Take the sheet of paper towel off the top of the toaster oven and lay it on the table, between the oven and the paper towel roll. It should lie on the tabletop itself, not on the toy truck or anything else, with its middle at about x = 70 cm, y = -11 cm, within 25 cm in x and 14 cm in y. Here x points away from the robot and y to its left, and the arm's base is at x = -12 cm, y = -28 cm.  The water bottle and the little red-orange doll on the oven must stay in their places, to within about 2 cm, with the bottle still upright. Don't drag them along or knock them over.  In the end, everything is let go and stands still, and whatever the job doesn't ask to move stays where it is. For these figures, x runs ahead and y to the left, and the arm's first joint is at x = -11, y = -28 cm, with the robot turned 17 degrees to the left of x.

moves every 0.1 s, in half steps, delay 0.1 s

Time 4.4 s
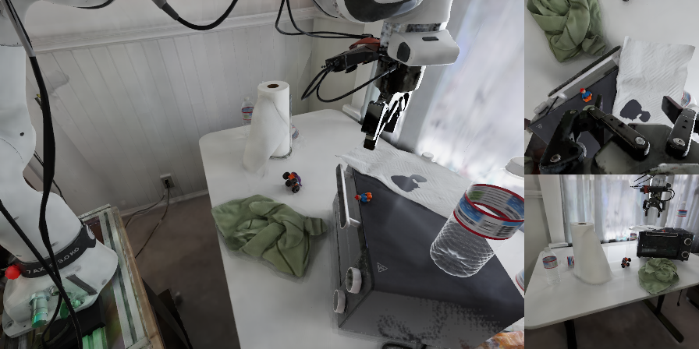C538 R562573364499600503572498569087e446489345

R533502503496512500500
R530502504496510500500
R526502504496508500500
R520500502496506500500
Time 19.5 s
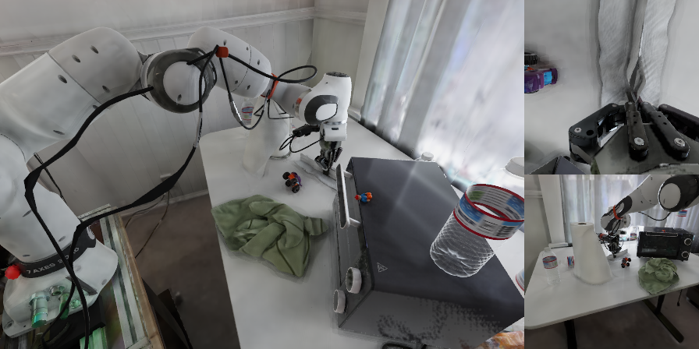C538 R555642427500600498577501564006e456536375

R507506511
R502506508
R497506505
R496506502
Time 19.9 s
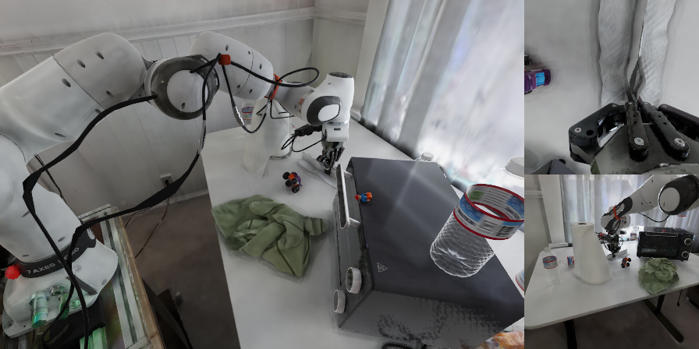C538 R556642429501600501577499564006e457538374

R493506500
R493506500
R494506499
R492504498
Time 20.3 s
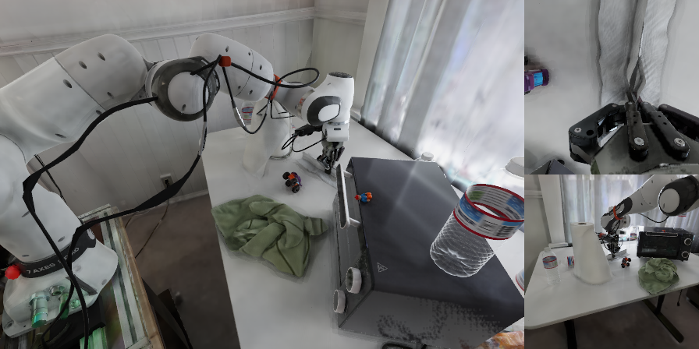C538 R556642429501600501577499564006e457539374

R492504498
R492504498
R492504498
R492506498499498502516
R492506498499498502516
R492508498499500502534
R493512496499500502525
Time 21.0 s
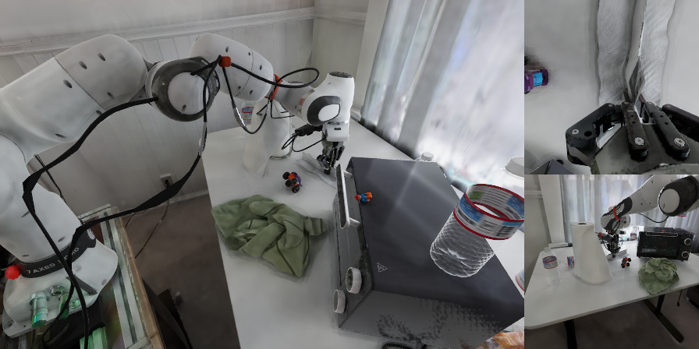C538 R556642429501600501577499564019e457539374

R493514496499500502534
R494518494497500501525
R494520494497500501533
R495522492497500501524
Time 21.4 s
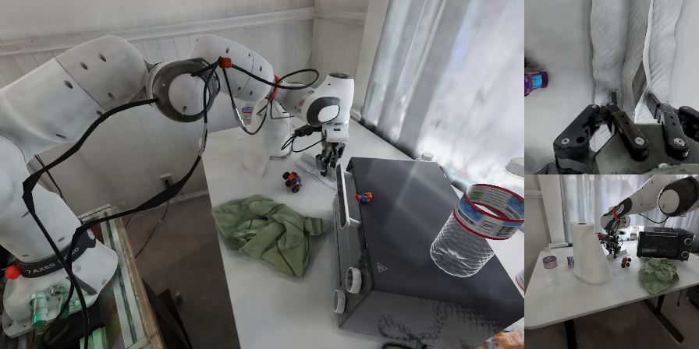C538 R556643430500600501577499564058e457540374

R497520493498500499530
R499518495498500499521
R500512496498500499512
R502506497
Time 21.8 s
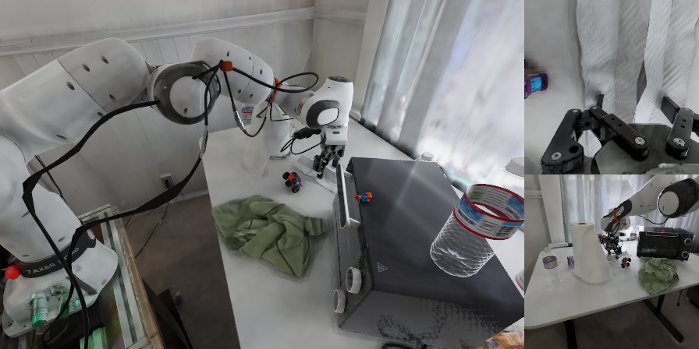C538 R555645429499600501577500564085e457540374

R504494498
R504484498
R504462498
R504440498
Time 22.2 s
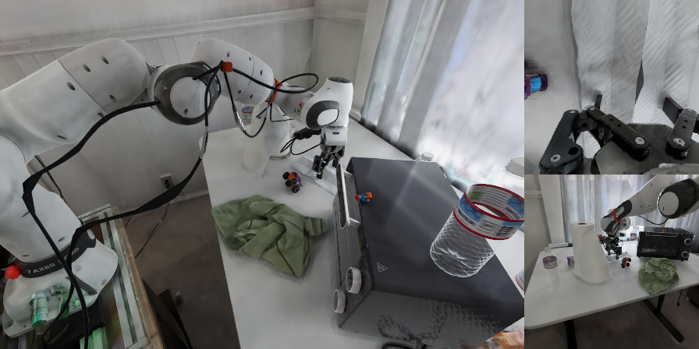C538 R555646429499600501577500564088e457540374

R498408496
R491376495
R477354488
R463346480
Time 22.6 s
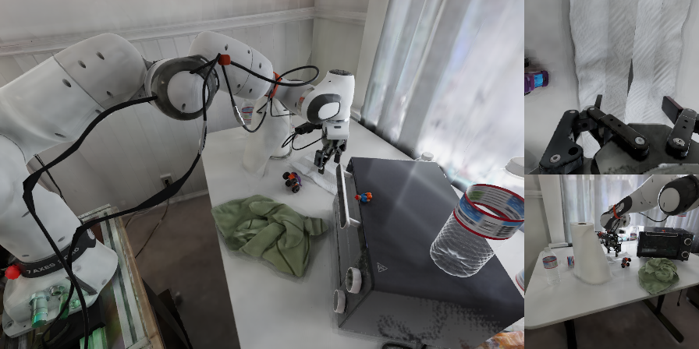C538 R557636431501600503577497564087e456535374

R453354474
R449368468493500503500
R454406463493500503500
R463438464492500502500
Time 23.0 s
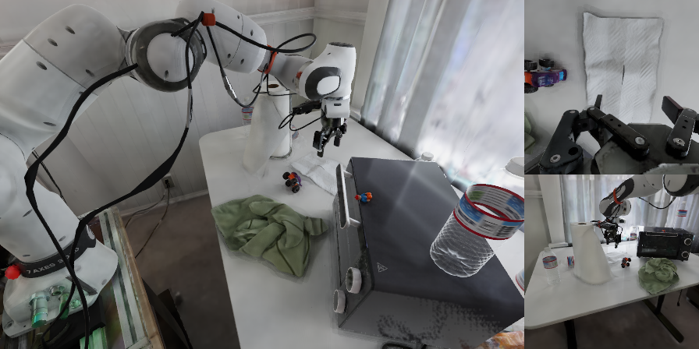C538 R554621432501600504577497564088e454524374

R470462464493500500500
R478474466493500500500
R483474469494500499500
R488470474494500499500
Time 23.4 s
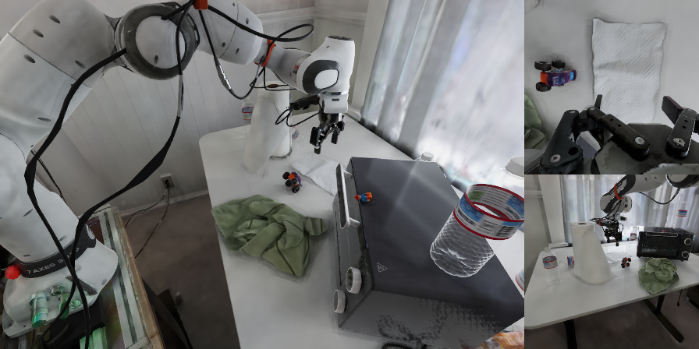C538 R552619431499600503577499564088e452518373

R489470479495500497500
R488478481
R487492483
R490508485
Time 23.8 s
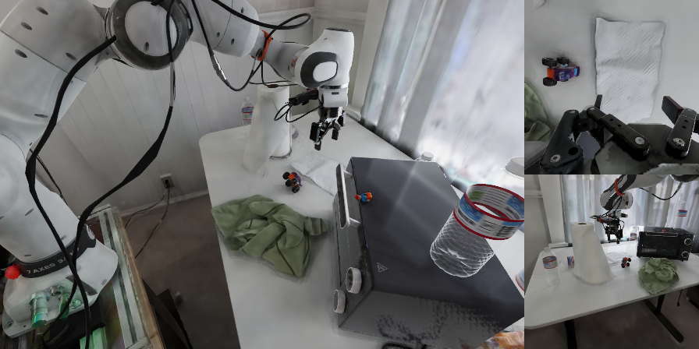C538 R551614429501600502577498564088e450515373

R494514490
R500514496
R503508499
R504502505
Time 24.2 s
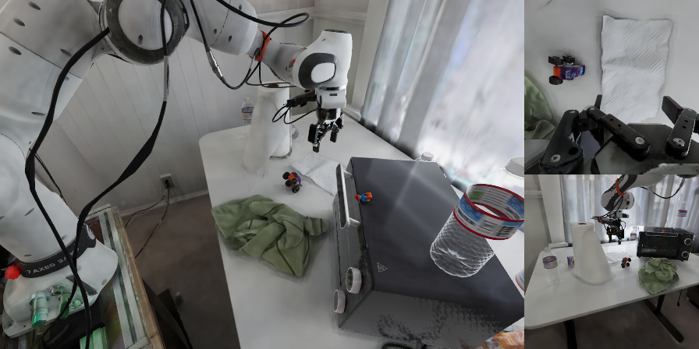C538 R549615427500600501577500564088e450512373

R506500506
R506500506
R506500506
R506500506
R506500506
R504500505
R504502505
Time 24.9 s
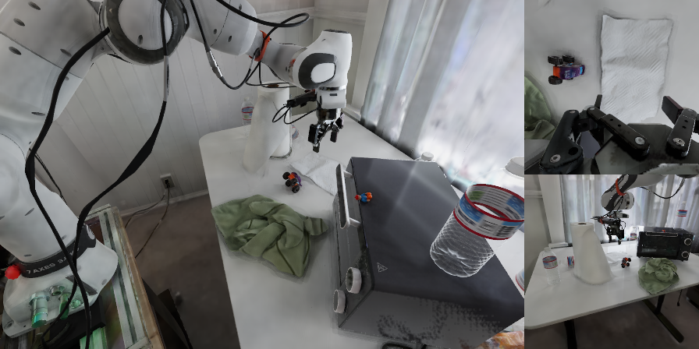C538 R550615427500600501577499564088e450513373

R503504502
R502504501
R502504501
hold
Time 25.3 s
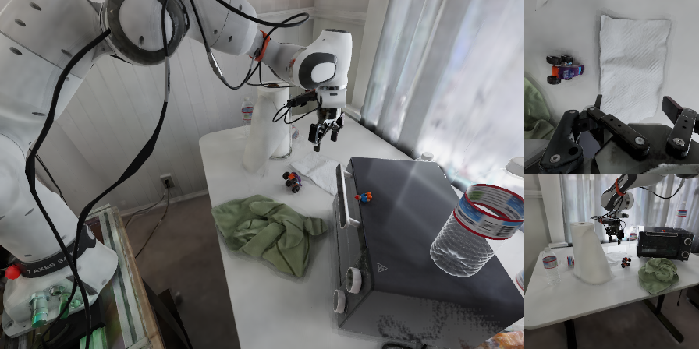C538 R550615428501600501577499564088e450513373

hold
hold
hold
hold
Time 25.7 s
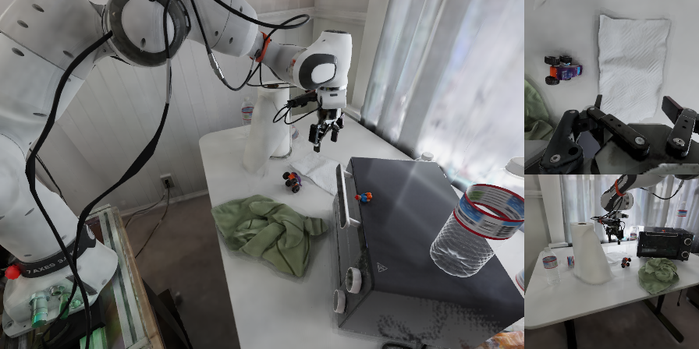C538 R550615428501600501577499564088e450514373

hold
hold
hold
hold
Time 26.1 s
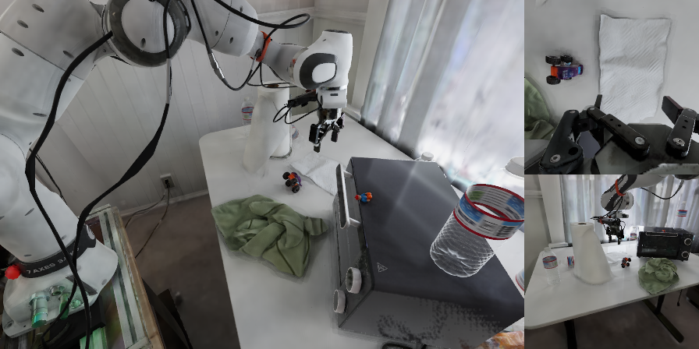C538 R550615427500600501577499564088e450514373

hold
hold
hold
hold
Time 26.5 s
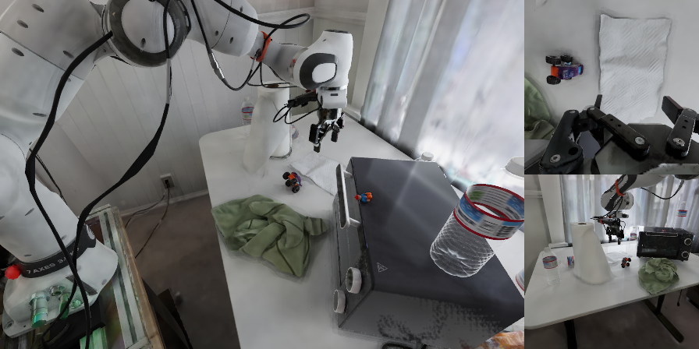C538 R550615427500600501577499564088e450514373

hold
hold
hold
hold
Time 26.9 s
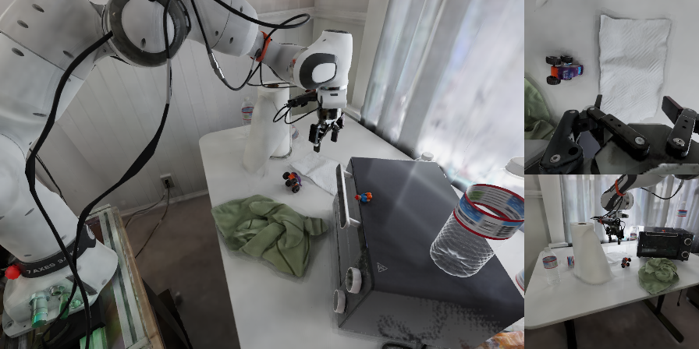C538 R550615428500600501577499564088e450514373

hold
hold
hold
hold
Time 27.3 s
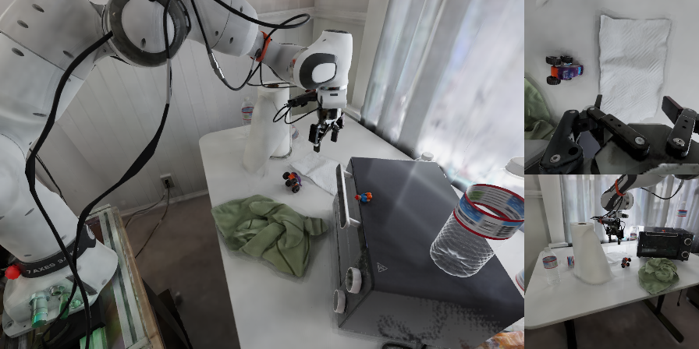C538 R550615428500600501577499564088e450514373

done
